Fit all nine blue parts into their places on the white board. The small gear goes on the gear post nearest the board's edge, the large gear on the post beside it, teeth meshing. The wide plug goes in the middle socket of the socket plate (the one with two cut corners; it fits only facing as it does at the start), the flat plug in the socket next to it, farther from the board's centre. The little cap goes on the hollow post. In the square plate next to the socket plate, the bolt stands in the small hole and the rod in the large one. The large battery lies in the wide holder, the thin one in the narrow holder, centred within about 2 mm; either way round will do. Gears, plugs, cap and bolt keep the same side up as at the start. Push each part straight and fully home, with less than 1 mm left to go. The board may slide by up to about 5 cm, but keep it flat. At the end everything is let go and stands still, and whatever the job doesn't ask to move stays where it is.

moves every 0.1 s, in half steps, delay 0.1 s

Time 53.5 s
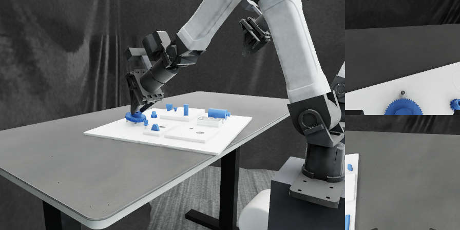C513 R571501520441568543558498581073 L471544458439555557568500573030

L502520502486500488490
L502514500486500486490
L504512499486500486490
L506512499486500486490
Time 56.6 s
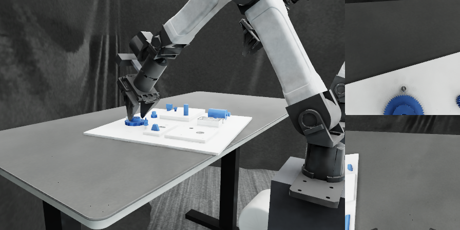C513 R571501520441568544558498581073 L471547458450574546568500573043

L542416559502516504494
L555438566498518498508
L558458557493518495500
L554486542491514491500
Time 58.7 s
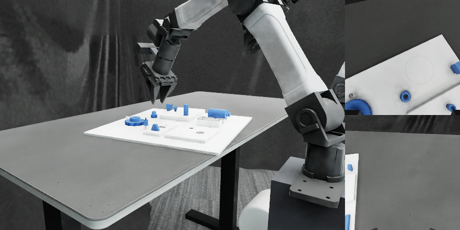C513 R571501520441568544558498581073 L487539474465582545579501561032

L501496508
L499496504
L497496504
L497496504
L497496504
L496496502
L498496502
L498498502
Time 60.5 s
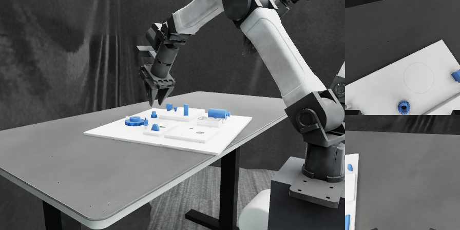C513 R571501520441568544558498581073 L485542478464581546580501560032

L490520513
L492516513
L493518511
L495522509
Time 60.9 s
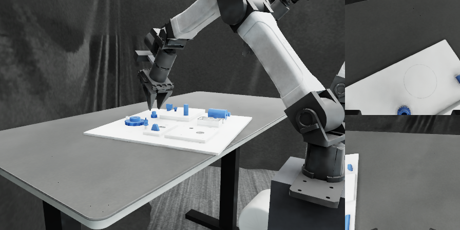C513 R571501520441568544558498581073 L484545479464581546580501560032

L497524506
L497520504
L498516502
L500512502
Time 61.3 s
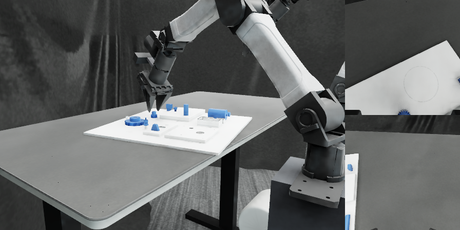C513 R571501520441568544558498581073 L483546480464581547580501560032

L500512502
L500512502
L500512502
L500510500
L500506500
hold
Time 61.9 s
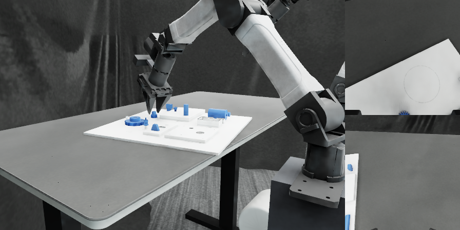C513 R571501520441568544558498581073 L483548480464581546580501560032

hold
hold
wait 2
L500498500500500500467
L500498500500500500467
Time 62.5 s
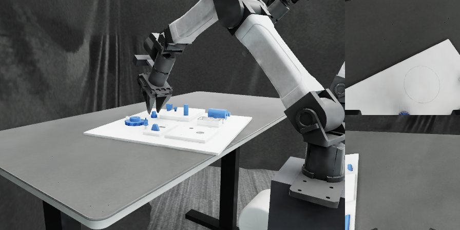C513 R571501520441568544558498581073 L483548480464581546580501560032

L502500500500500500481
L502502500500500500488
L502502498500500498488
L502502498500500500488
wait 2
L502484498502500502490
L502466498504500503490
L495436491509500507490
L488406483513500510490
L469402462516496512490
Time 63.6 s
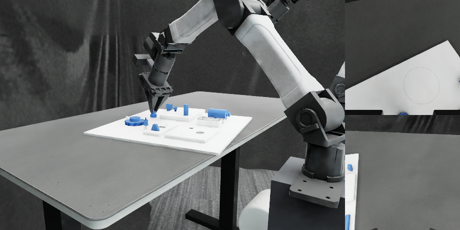C513 R571501520441568544558498581073 L483547481464580547580500560013

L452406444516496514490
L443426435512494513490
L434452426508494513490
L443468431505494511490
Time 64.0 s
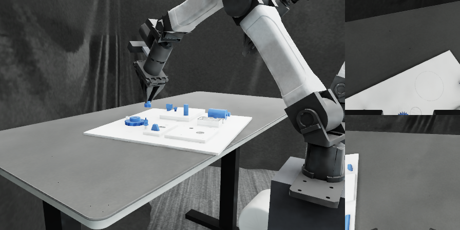C513 R571501520441568544558498581073 L477538475459576551578500563013

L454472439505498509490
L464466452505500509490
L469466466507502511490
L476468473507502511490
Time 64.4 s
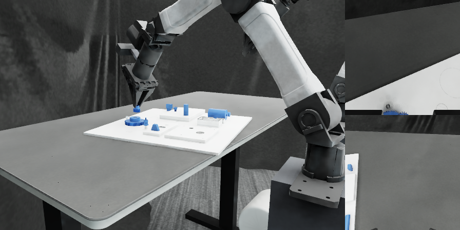C513 R571501520441568544558498581073 L470540466457576549576500565013

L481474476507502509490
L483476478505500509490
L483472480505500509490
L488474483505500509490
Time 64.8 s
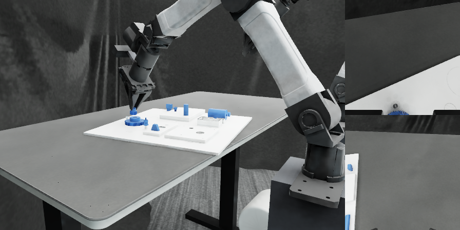C513 R571501520441568544558498581073 L468542464457575550576500565013

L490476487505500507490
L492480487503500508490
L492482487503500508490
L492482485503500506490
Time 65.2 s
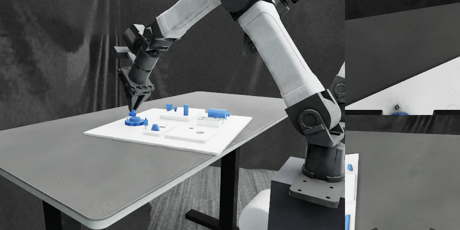C513 R571501520441568544558498581073 L468543464456574551576501565012

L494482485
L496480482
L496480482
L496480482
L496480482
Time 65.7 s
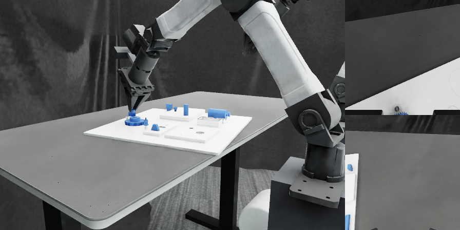C513 R571501520441568544558498581073 L467543464456573552576501565012

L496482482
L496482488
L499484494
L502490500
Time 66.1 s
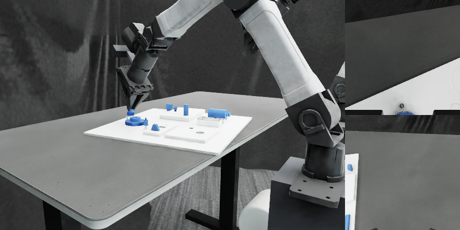C513 R571501520441568544558498581073 L467541462454572552576501565012

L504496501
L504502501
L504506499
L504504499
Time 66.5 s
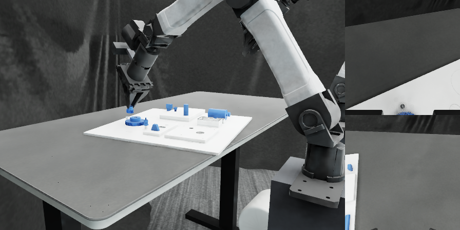C513 R571501520441568544558498581073 L466540462454572552576502565012

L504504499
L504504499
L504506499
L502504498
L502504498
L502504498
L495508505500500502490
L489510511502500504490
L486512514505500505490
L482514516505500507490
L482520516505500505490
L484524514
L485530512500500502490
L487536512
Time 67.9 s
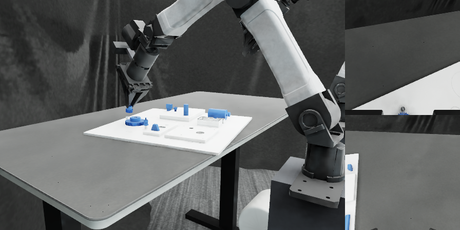C513 R571501520441568544558498581073 L466540463453570553576502565012

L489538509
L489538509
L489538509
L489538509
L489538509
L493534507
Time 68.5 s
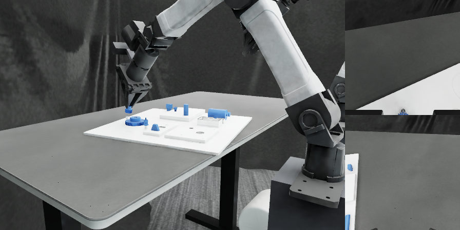C513 R571501520441568544558498581073 L465541463452570553576502565012

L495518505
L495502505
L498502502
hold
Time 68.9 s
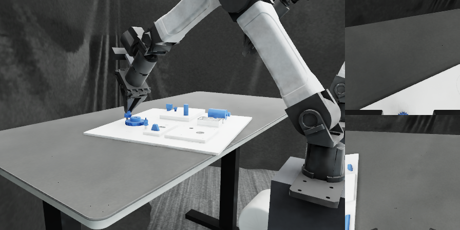C513 R571501520441568544558498581073 L464544464452570554576502565012

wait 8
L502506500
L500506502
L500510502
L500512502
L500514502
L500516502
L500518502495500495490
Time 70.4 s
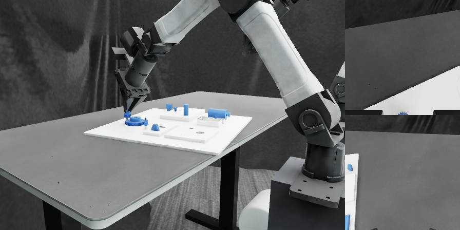C513 R571501520441568544558498581073 L464544465452569554576502565012

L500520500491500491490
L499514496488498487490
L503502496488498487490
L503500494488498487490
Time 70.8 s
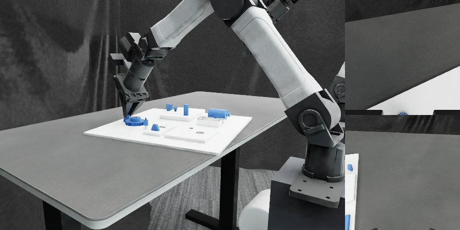C513 R571501520441568544558498581073 L463548466455573552577502564012

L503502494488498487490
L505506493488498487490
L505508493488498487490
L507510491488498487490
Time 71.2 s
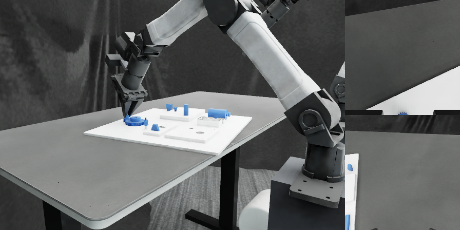C513 R571501520441568544558498581073 L463548466459577548577501564012

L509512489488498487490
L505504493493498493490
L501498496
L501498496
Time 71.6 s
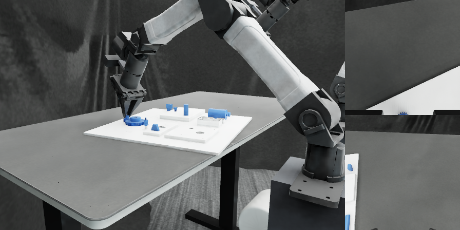C513 R571501520441568544558498581073 L463548466462580546577500564012

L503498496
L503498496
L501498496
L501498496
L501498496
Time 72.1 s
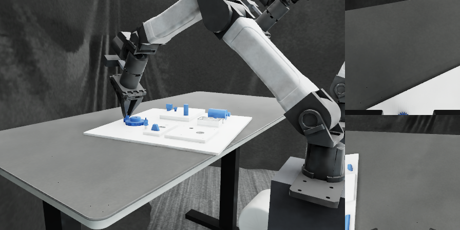C513 R571501520441568544558498581073 L463548466462581545577500564012

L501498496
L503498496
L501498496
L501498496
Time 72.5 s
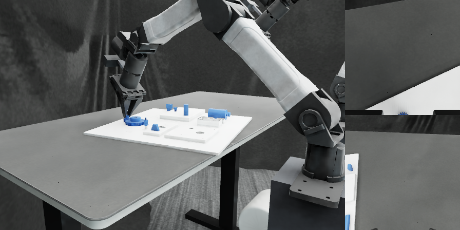C513 R571501520441568544558498581073 L463548466463581545577500564012

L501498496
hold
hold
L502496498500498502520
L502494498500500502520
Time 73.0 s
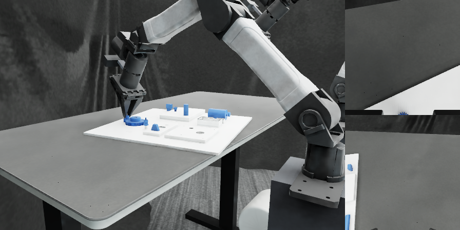C513 R571501520441568544558498581073 L463548466463581545577500564013

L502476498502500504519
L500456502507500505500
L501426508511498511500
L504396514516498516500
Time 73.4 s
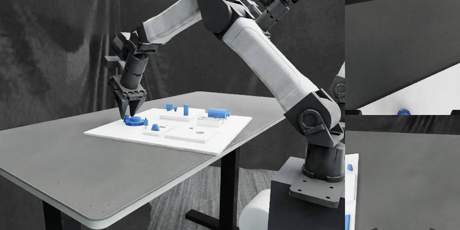C513 R571501520441568544558498581073 L463549464463583543576501565032

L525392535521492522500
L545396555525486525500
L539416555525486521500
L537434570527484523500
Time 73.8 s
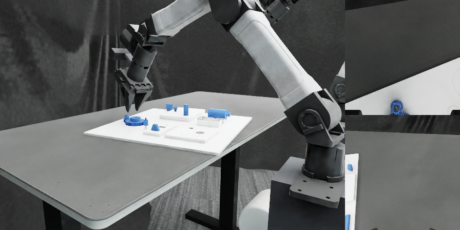C513 R571501520441568544558498581073 L469543466459581542574503567032

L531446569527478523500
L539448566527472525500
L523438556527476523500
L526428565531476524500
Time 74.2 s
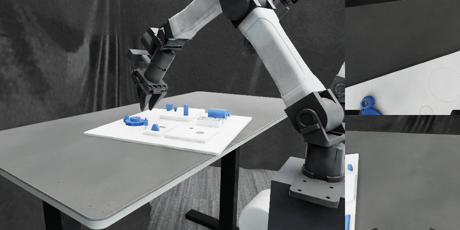C513 R571501520441568544558498581073 L479545474452579539569506572032

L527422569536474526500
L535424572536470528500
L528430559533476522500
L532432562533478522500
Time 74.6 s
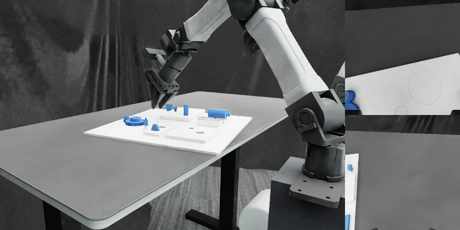C513 R571501520441568544558498581073 L487544482442573537561508579032

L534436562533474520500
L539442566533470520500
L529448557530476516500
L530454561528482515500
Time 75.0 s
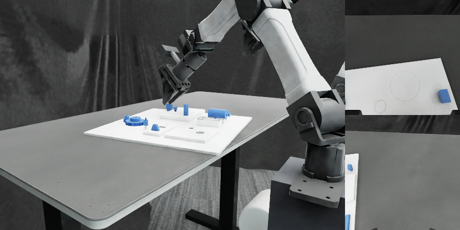C513 R571501520441568544558498581073 L496541488434566535553508585032

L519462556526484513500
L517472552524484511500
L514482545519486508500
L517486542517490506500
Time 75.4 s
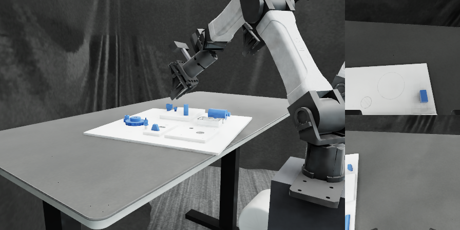C513 R571501520441568544558498581073 L500538494428561534547506588032

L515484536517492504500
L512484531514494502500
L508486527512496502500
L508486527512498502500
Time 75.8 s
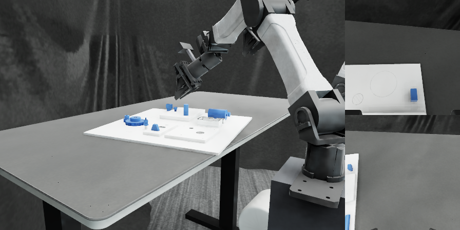C513 R571501520441568544558498581073 L504539498426558533544505590032

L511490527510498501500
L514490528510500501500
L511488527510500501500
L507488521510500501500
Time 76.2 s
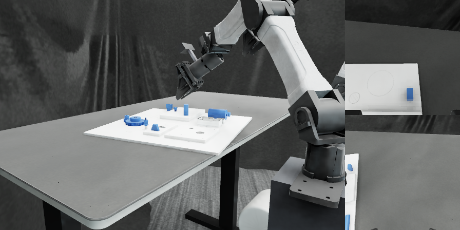C513 R571501520441568544558498581073 L505539499425558533543505590032

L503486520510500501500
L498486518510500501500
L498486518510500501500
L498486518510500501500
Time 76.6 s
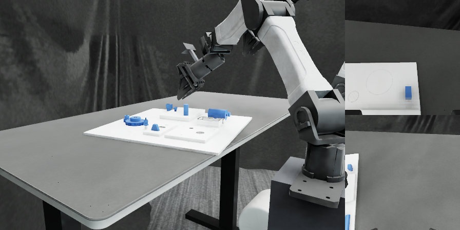C513 R571501520441568544558498581073 L506539500425557533543505590032

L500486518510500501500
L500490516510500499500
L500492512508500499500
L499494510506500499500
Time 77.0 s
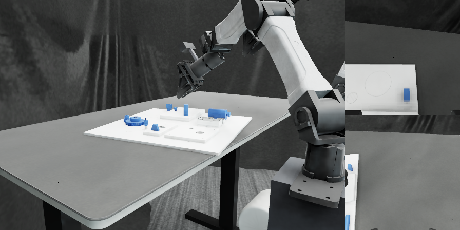C513 R571501520441568544558498581073 L506538501425557533542503591032

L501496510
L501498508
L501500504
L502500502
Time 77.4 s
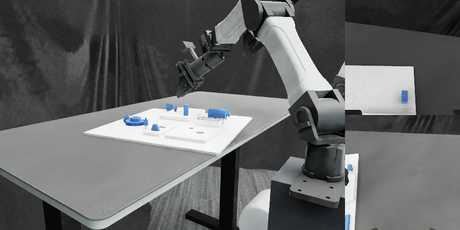C513 R571501520441568544558498581073 L505537502425556534542501591032

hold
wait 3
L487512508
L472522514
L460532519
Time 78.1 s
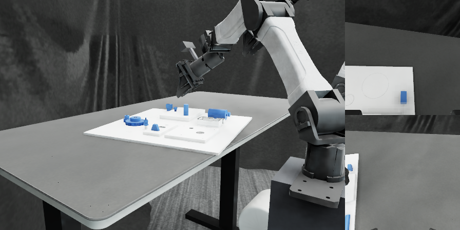C513 R571501520441568544558498581073 L505538503425556535542500591032

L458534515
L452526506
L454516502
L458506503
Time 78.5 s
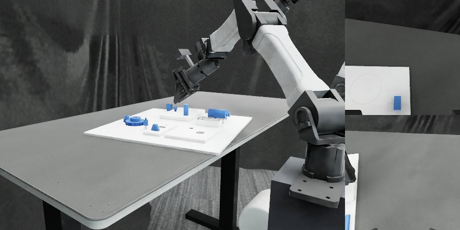C513 R571501520441568544558498581073 L502544506426557535542499591032

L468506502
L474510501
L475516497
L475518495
